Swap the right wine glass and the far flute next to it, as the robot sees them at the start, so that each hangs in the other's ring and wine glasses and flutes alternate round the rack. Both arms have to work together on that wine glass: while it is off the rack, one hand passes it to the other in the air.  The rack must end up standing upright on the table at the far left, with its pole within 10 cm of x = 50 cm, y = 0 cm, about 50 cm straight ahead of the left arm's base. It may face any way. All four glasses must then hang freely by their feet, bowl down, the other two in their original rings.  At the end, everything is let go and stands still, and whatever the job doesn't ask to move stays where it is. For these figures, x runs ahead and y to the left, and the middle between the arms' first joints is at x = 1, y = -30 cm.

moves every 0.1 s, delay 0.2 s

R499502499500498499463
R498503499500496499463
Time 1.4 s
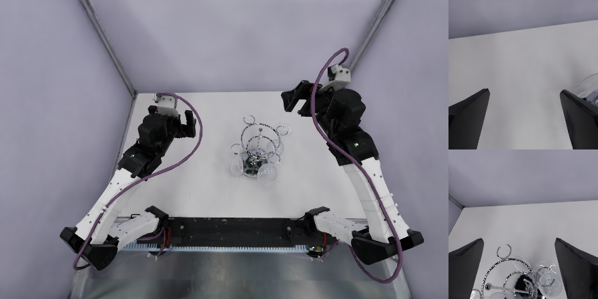C561 R553635376474512596592534520088 L458658372522522595597495478087

R496508496500491497472
R494511494501486495500
R493514491502480493500
R490513488504475492500
R486511485506471492500
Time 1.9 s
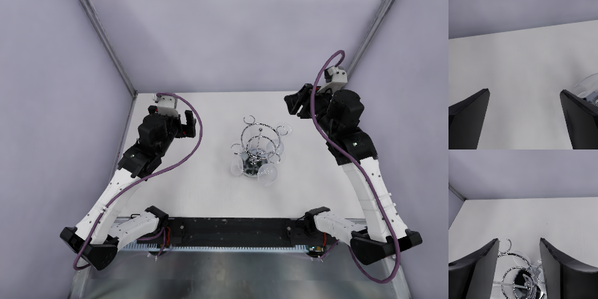C561 R552640376466517593591532527051 L458658372522522595597495478087

R483509484508469492500
R481508483509468492500
R482507483511467492500
R482507483512467493500
R483510484512467493500
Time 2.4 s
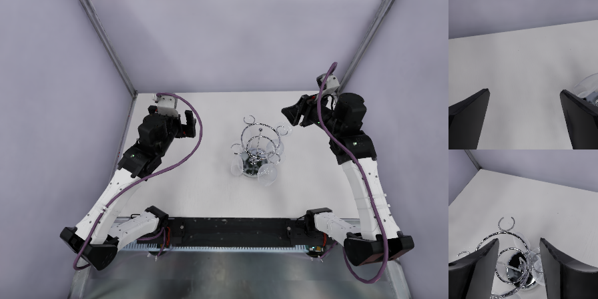C561 R549648371441520578581525554051 L458658372522522595597495478087

R483513485511467493500
R484515486511467493500
R485516486511467493500
R487519484510467494500
R490514485507475496500
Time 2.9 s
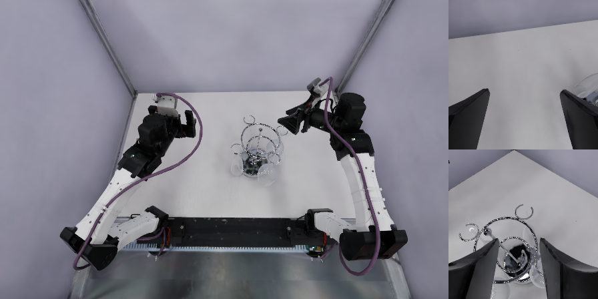C561 R544653367419519556558512580051 L458658372522522595597495478087

R492512485507477497500
R493507485507479498500
R493505486507480498500
R495501490506485499500
R496499490506486500500
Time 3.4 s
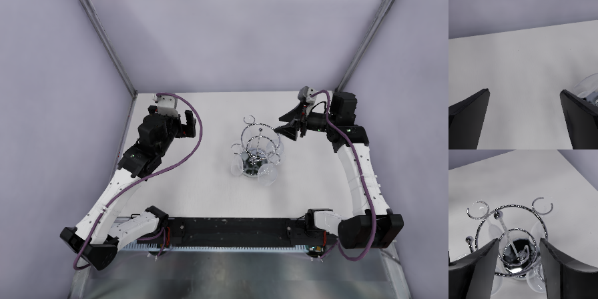C561 R541661364408522534535505593051 L458658372522522595597495478087

R496498489506487501500
R496498489505486501500
R496499490504487501500
R496498490503488501500
R496497490503489502500
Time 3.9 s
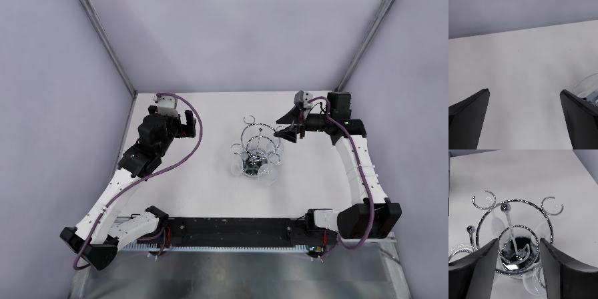C561 R540664363405523523523499597051 L458658372522522595597495478087

R496495490502491503500
R497493491502493503500
R497491492501495504500
R497489493501496504500
R497489494500497504500
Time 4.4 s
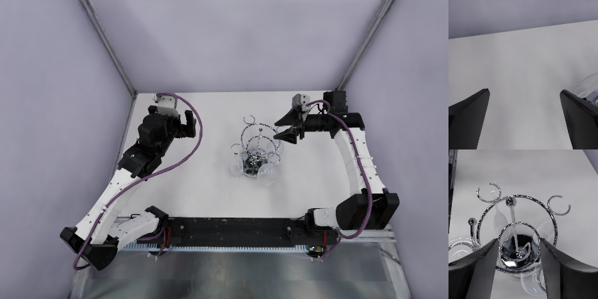C561 R539666362405525517517497599051 L458658372522522595597495478087

R497489494500497504500
R498490495500497504500
R498492496500498503500
R499496498
hold
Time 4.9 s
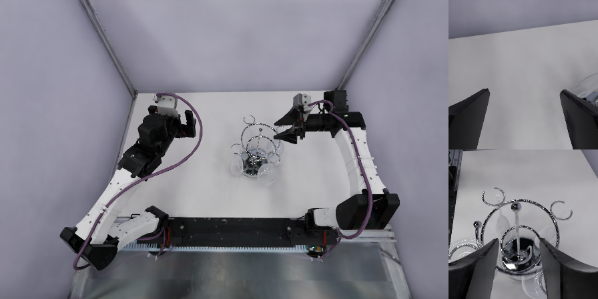C561 R539663360403521514514496599051 L458658372522522595597495478087

R501502501
R501502501
R501502501
R501502501
R501502501
R501502501
R501502501
R501502501
R501502501
R500502501
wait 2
R497505501500500499486
R494508501500500499486
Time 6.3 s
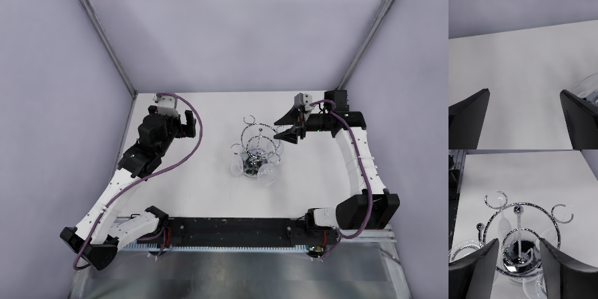C561 R538663360403520514513497599051 L458658372522522595597495478087

R485517503500500499490
R479523503
R477519502
R478509504505501499500
R481501506507502500500
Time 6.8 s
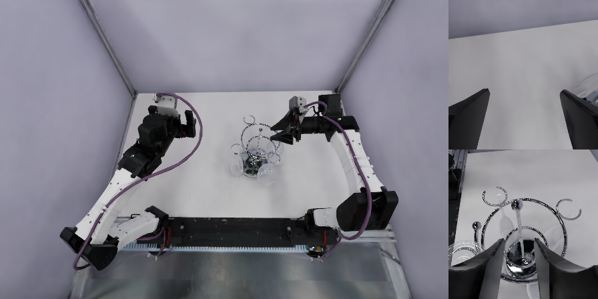C561 R534671360403522512513503599037 L458658372522522595597495478087

R483500506507502500500
R484500505506502500500
R487499504505502500500
R489498503505502499500
R490498502505502499500
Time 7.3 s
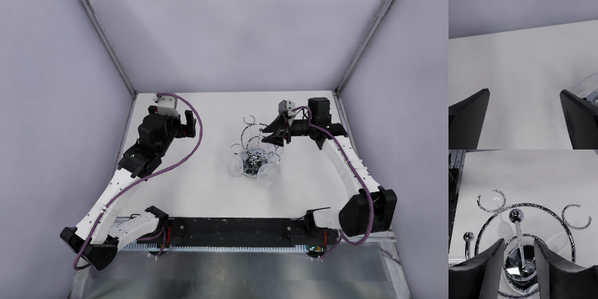C561 R529674362403521512513501599037 L458658372522522595597495478087

R489498501505501499500
R488500501504501500500
R490499500504501500500
R493499501504501500500
R496497501504501500500
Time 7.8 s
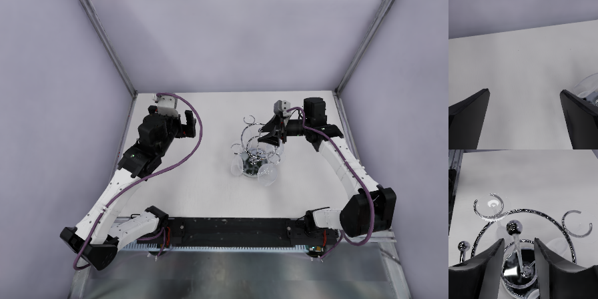C561 R525674362403521513513500599037 L458658372522522595597495478087

R497497500504501499500
R497498500503501499500
R497498499503501499500
R497497499503501500500
R499497499
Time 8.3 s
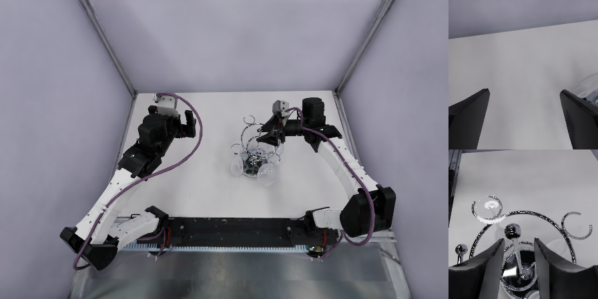C561 R525674363403521514514499599037 L458658372522522595597495478087

R500497499
R500498500
hold
hold
hold
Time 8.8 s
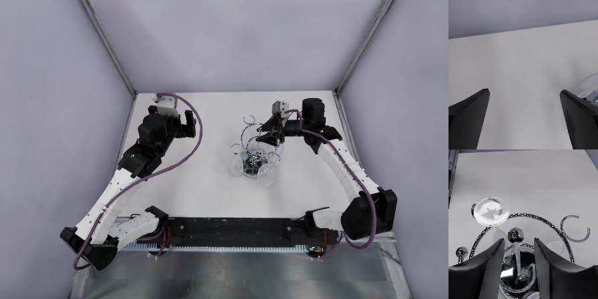C561 R524673362403521515515496599037 L458658372522522595597495478087

hold
hold
R500501500500499500481
R500500500500499500481
R500500500500499500478
R500500500500499500491
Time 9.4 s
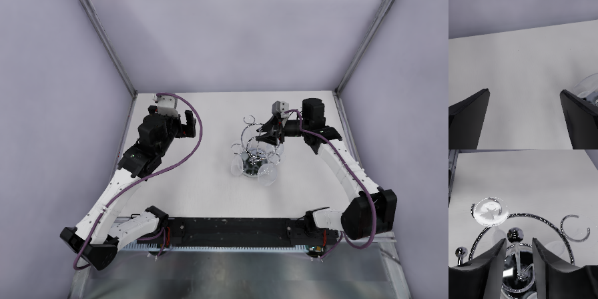C561 R524674362403521515515497599019 L458658372522522595597495478087

R500500500500499500491
hold
R500500501500500499492
R500500502501501499495
R500494502503500500500
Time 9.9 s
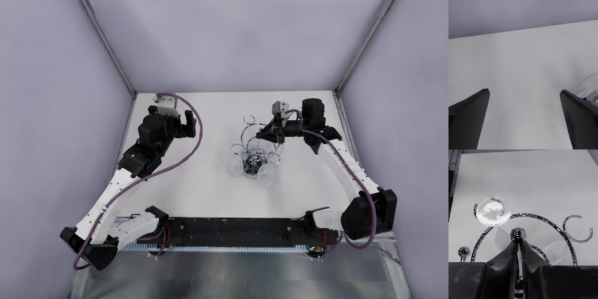C561 R524674362403520514514498599006 L458658372522522595597495478087

R499489502506499501500
R499483502509499501496
R498476501511498501496
R498472501513497501496
R497469501515497501496
R497469501515497502496
R497469502515497503496
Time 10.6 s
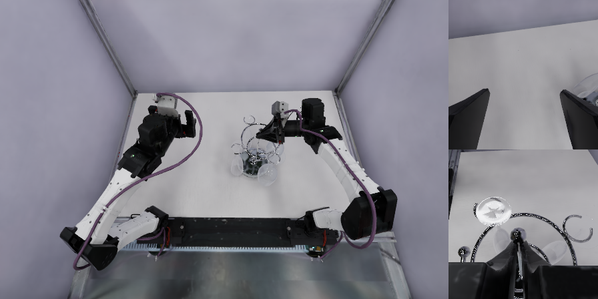C561 R524674362403522514514497599006 L458658372522522595597495478087

R497469502515497503496
R497469502515497503496
R497469502515497504496
R497469502515497504496
R497470503514497504496
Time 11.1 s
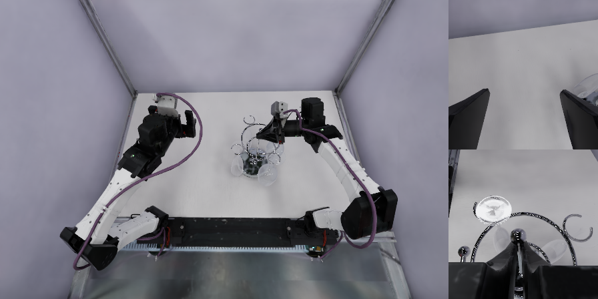C561 R524674361404523514513497599006 L458658372522522595597495478087

R497470503514497504496
R497471503514497504496
R497472503513497505496
R497474502512497505496
R497479501510497505496
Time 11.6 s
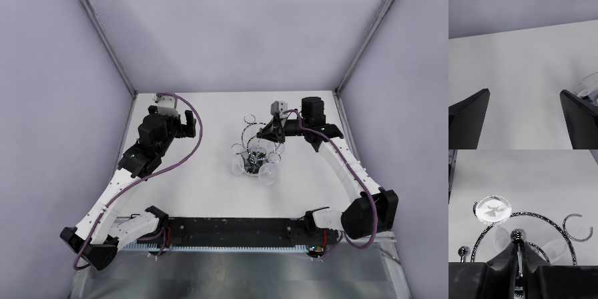C561 R525672362404524515513493599006 L458658372522522595597495478087

R497483500508497504496
R497485499507497504496
R498486498506497504496
R498488497505498503496
R499490498504499502496
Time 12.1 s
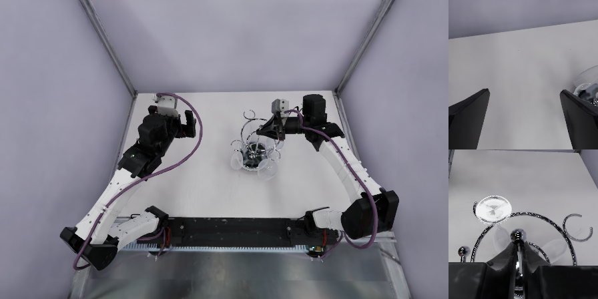C561 R524669363403522515512489599006 L458658372522522595597495478087

R500492499503500502496
R500494501503500501496
R500496502503500501496
R500498503503500500496
R500499505503501500496
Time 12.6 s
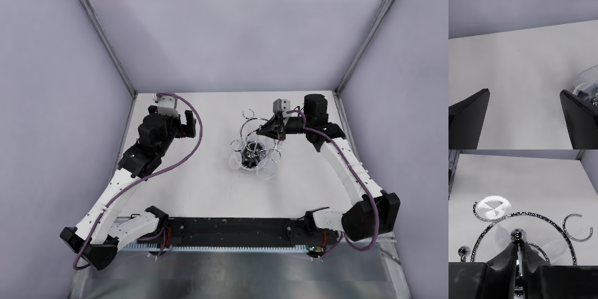C561 R524667361403519513511488599006 L458658372522522595597495478087

R500499505503501500496
R499497507504502499496
R499495509504503499496
R498491511502506497496
R496488514500509495496
R492486520498514494496
R490489526495518494496
R485495536496524496496
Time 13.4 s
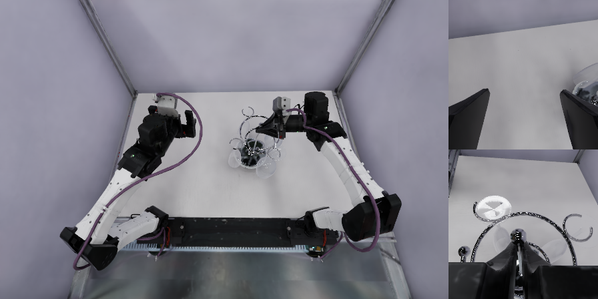C561 R522661362403520515512486598006 L458658372522522595597495478087

R482500545497528499496
R479502554499532501496
R477497562502535504496
R477492567505538506496
R479486569507540508496
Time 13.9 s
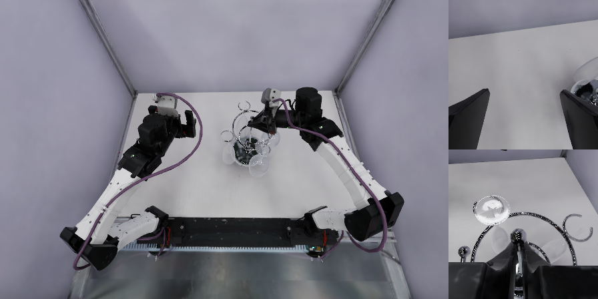C561 R514659366407523530528491595006 L458658372522522595597495478087

R482480569508541509496
R484474568509541511496
R487470565509540511496
R490467561510538512496
R495469555511535512496
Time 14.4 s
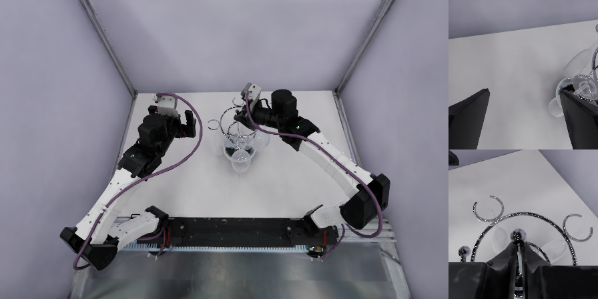C561 R502663378419526553553493585006 L458658372522522595597495478087

R499473549511532512496
R504476542510528512496
R506479537509524511496
R508480532509520511496
R507481529510518511496
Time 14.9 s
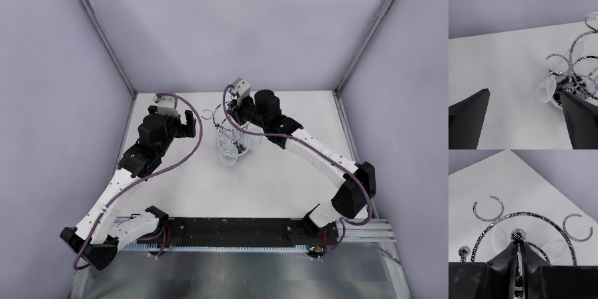C561 R498665385429525566567494574006 L458658372522522595597495478087

R507483526511516511496
R506487525511515510496
R506493524510515510496
R507499522508514509496
R508502521507514508496 L504500498500500500462
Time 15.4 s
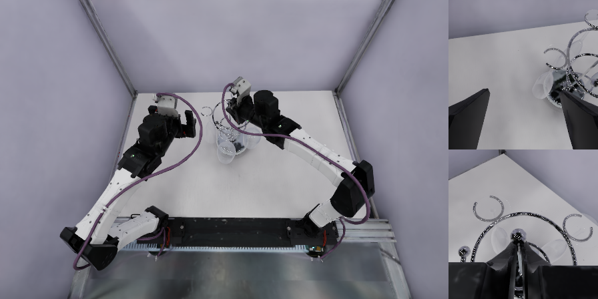C561 R498664387430521568569494572006 L458658372522522595597495478087

R508502521507514508496 L507501495500501500462
R508500521508514509496 L518503488500501500472
R507498521508514509496 L525504482500501500500
R507495521509514510496 L531506476500500500500
R507492521509513510496 L530508475500499501500
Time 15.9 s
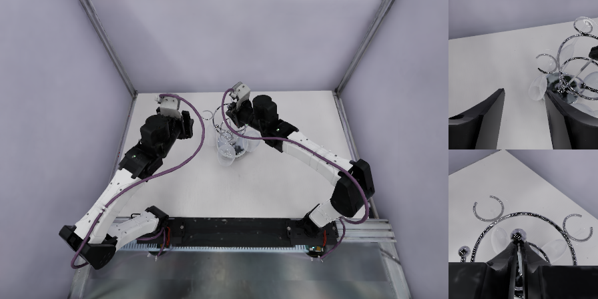C561 R498671387430523568569495572006 L464657369527522594596495474050

R507492521509513510496 L524509478500496501500
R508497520507513508496 L523510479500495501500
R509501519506513506496 L521511482500494501500
R510505518504513505496 L520512484500495501500
R510505518504514504496 L513509490500494501500
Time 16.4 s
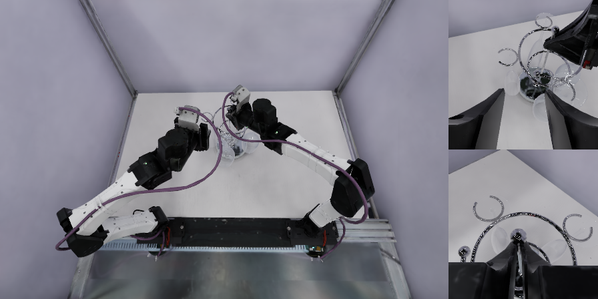C561 R497673386430522568569496573006 L479659358533521592594496467050

R511509518503514503496 L509507492501494500500
R512514517502514502496 L508504494501495500500
R512517516501514501496 L509503493501496500500
R512520516500514501496 L508503495501496500500
R513522516500514500496 L506501496501496499500
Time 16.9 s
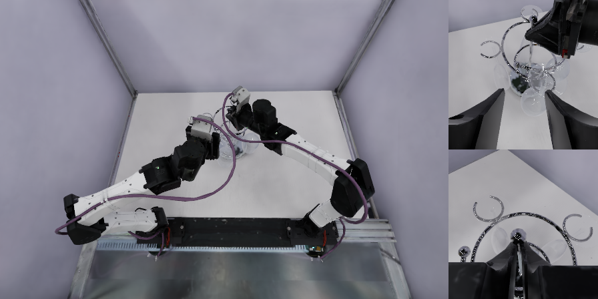C561 R497673386430522568569496573006 L486661353532522592595498467050

R513523515499513500496 L505499496501496499500
R513523515499513499496 L504498497501497498500
R513523515499513499496 L505498496501497498500
R513523515499513499496 L505497496501497498500
R513523515499513499496 L504496498501497498500
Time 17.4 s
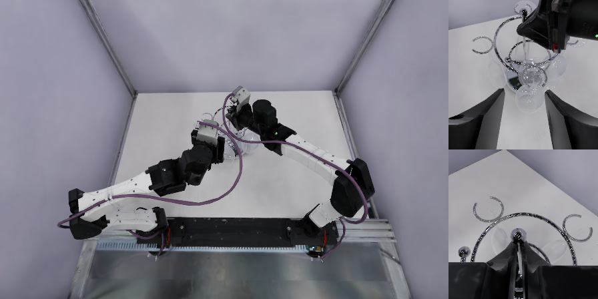C561 R497673386430521568569496573006 L489663351532522592595498468050

R513523515499514499496 L502496500501497498500
R513523514499513499496 L499494501502497498500
R513522513498512498496 L498493501502497498500
R512522511497511497496 L498493501502498498500
R511522510497509495496 L499493501502498498500
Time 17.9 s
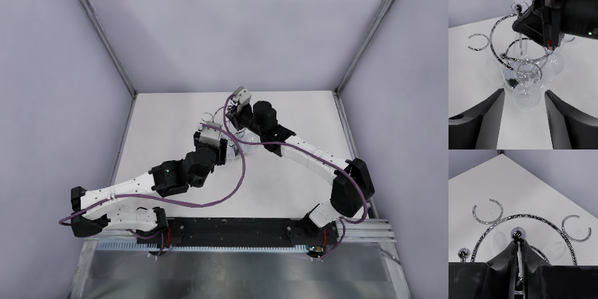C561 R497673388431517570571497570006 L490664350531522592595499468050

R511521509496509495496 L499493501501498498500
R511521508496508494496 L499494500
R509521506496506494496 L500496500
R507521505495505494496
R507520504495504494496
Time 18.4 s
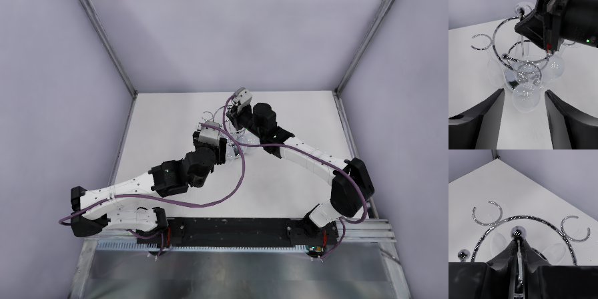C561 R498673388434515573574497567006 L489662351530520593595497470050

R506520503495503494496
R505519502495502494496
R505519501495501494496
R505519501495501494496
R505519500495501494496
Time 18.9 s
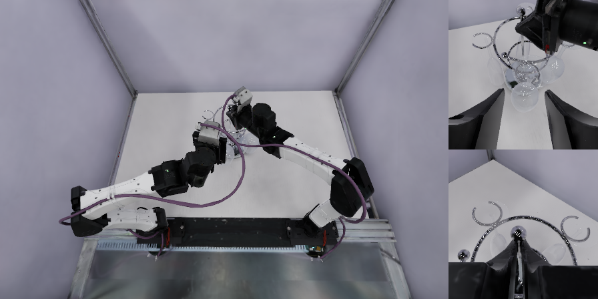C561 R498673389435515575575497566006 L490662351530520593595497470050

R499505496498498499496
R494491491500495503496
R490481488502494506496
R491482488502494506536
R491482489501494505536
R491483489501494505540
R489484487501492505512
R491481484501492505508
R493477481501491505500
R500469476501492505500 L501501504500500500486
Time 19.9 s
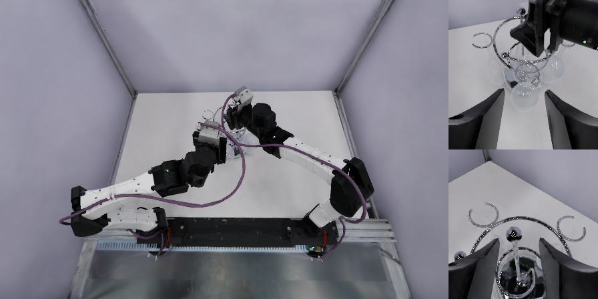C561 R499673390437514576577497564050 L490662351530521593595497470050

R507460470501492505500 L502502509500500500486
R515459468501492505500 L506505521500500500489
R521462469500493505500 L509506532501499500500
R528476477500493504500 L512507541
R535491484498494503500 L516506544502500499500
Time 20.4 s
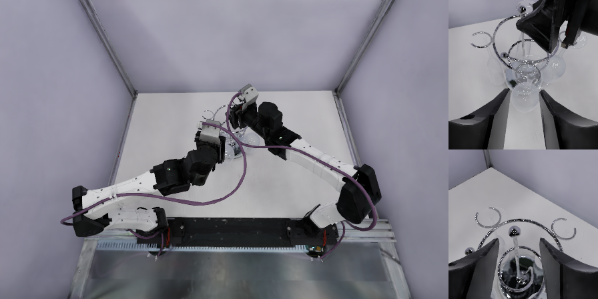C561 R504662385436509577577497564050 L490664355528522593596498472036

R528504487497493502500 L515502535502502498500
R527508487497492501500 L515498532503502497500
R527505485498491502500 L514495531504502496500
R533502485499491503500 L513493535504501496500
R523497484499491504500 L510494527504501496500
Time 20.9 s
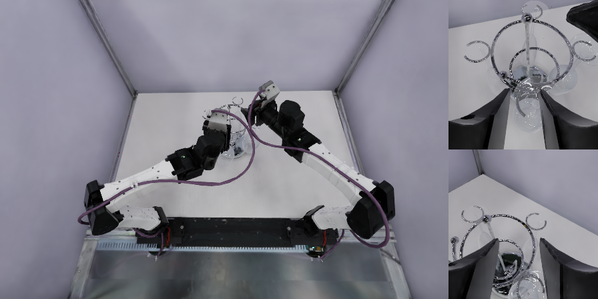C561 R519661386439507579579498561050 L494670368525525594597499474036

R521495484500490504500 L510495527504502497500
R518497484500489504500 L510494526504502497500
R522501485500489504500 L509494530504501497500
R519499486500491504500 L508495527504501498500
R510495484501489504500 L508496523504501498500
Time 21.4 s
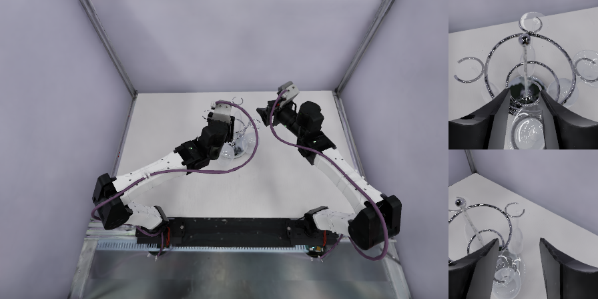C561 R535661387442506581581498559050 L497672378524524594597498476036

R504493483501488505500 L507494520504502497500
R504494484501489504500 L506492520504501497500
R503495485501490504500 L504492519504501497500
R499495485500490504500 L504492516504501498500
R497495485500490504500 L504492514504501498500
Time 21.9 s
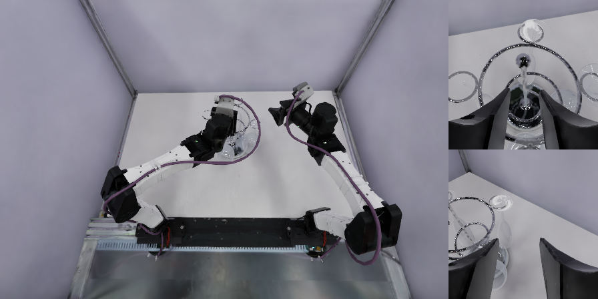C561 R543661387441504581581498559050 L499674384524525594597498476036

R498495485500491504500 L503492514504501498500
R498496485500491504500 L502493514504501498500
R498496485500491504500 L502493515504501498500
R495496485500491504500 L502492512504501498500
R492496485499491504500 L502491509504501498500
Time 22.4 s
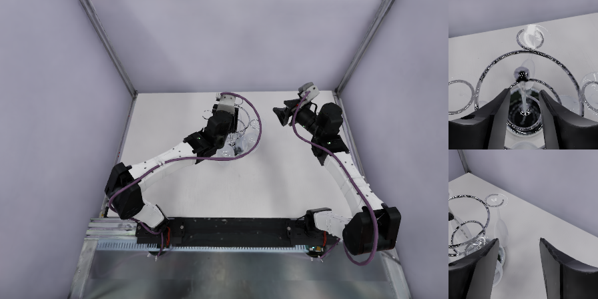C561 R547661387441503581581498559050 L500675388524525594597498476036

R490496485499491504500 L501490507504501498500
R490496486499492504500 L500489506504501498500
R490496486499492504500 L500490506504501499500
R491496486499492504500 L500490506504500499500
R491496487499493503500 L499491505503500499500
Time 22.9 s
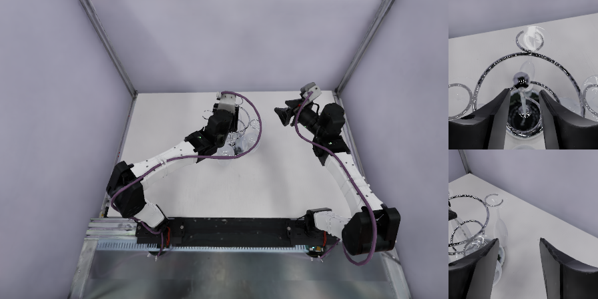C561 R547661387440502580580499560050 L501675389525524594597498475036

R493497491500494502500 L500494504
R495500495499496501500 L500497502
R497502498
R499503500 L500502499
R500503501 L500502499
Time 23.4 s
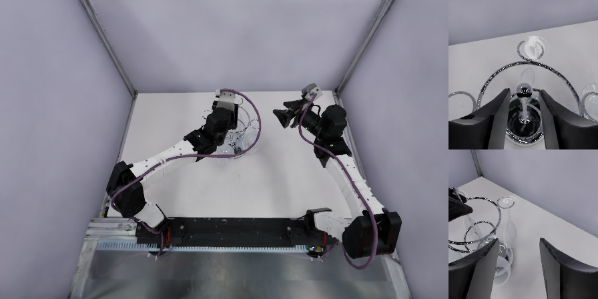C561 R545659383435500576576501565050 L501672390525521595597497475036

R501503502 L500502499
R501503502 L500502499
R501503502 L500502499
R501503502 L500502499
R501503502 L500502499
R501503502 L500502499
R501503501
R500503501
R500503501 L500502500
R500503501
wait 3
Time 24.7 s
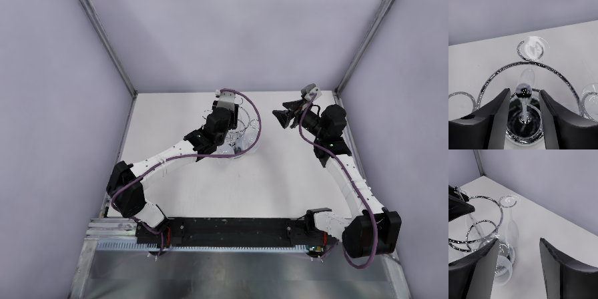C561 R545660383434501575575502566050 L501672390525521594597497475036

hold
L499501500500500500481
L499501500500500500481
L500501499500500500478
L500501499500500500491
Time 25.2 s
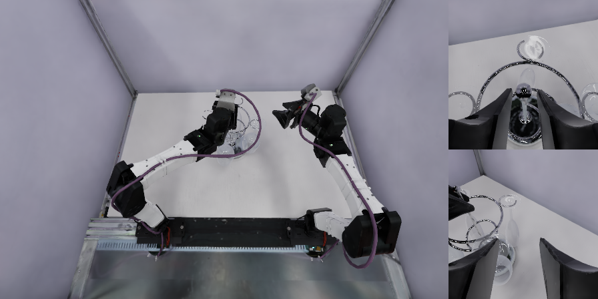C561 R545660383434501575575502566050 L501672390525521594597497475018

L500500499500500500491
hold
L499501500500500500491
L498501500500499500494
L499491501502499497495
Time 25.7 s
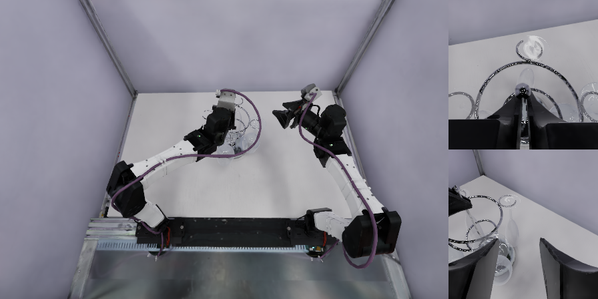C561 R545660383434501575575502566050 L501672390526521594597497474005

L500481501505499494495
L500470502507499490495
L500460503510498486495
L501453503511498484495
L501446504513498481495
L501447504513499482495
L501447504513499482495
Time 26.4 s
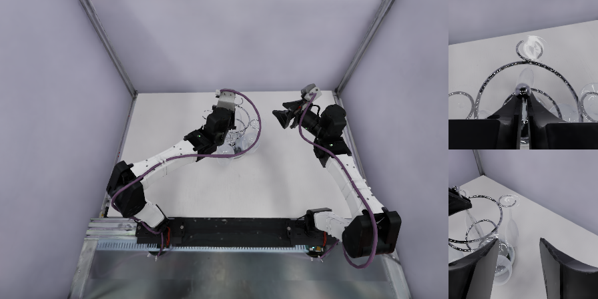C561 R545660383434501575575502566050 L501672390526521594597496475005

L501447504513499482495
L501447504513499482495
L501447504513499482495
L501447504513499482495
L501448504513499483495
L502448503513499483495
L502449503513499483495
L502449503513499484495
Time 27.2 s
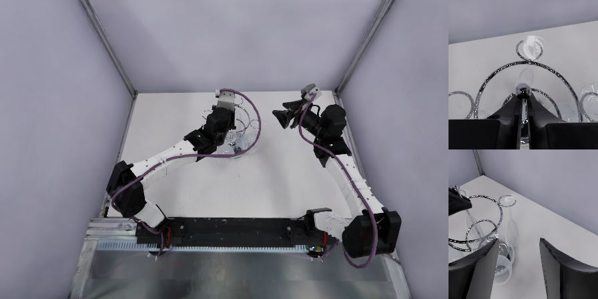C561 R545660383434501575575502566050 L501672390525521594597495475005

L502450503513499484495
L503451502513500485495
L504452502513500486495
L504453502513500487495
L504457503512500488495
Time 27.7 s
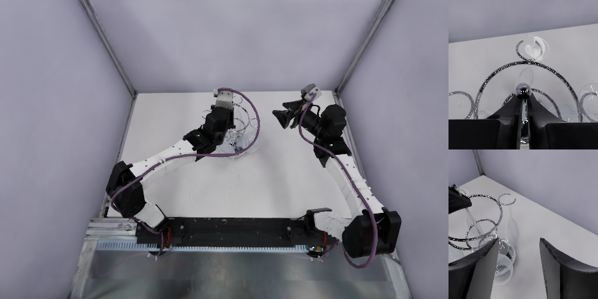C561 R545660383434501575575502566050 L500671390525520595597492476005

L505462505511500489495
L506466506510499490495
L507469507510499491495
L506470507510499491495
L506474507509499491495
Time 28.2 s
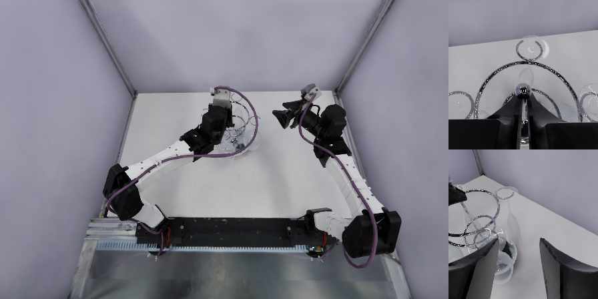C561 R545660383434501575575502566050 L499667390526517595596490476005

L505478506509499492495
L505480506508499492495
L505480506508499492495
L506480506508500492495
L506480506508500492495
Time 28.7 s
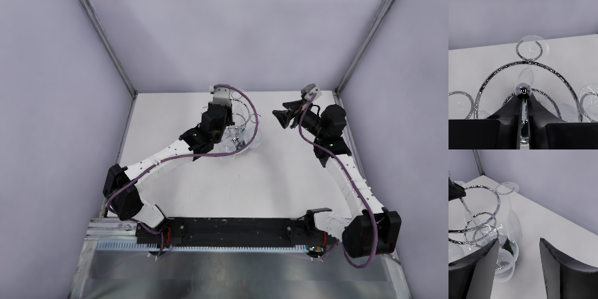C561 R545660383434501575575502566050 L499665390525516595597490476005

L507480505508501492495
L507480505508501491495
L507480505508501491495
L507480505508500491495
L506472507509502489495
L505465508511503487495
L499461510509506488495
L494458511508509489495
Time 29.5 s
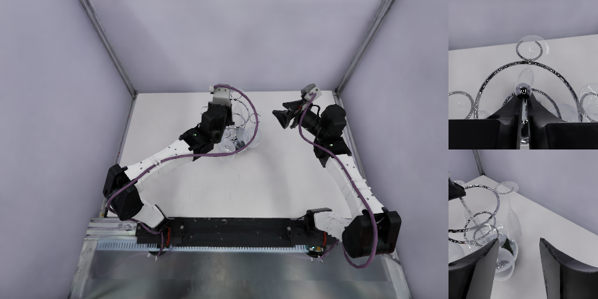C561 R545660383434501575575502566050 L499665390525516595597490476005

L480455515508513491495
L468452515509516494495
L474453508510515494495
L472454503512517496495
L473456500513520497495
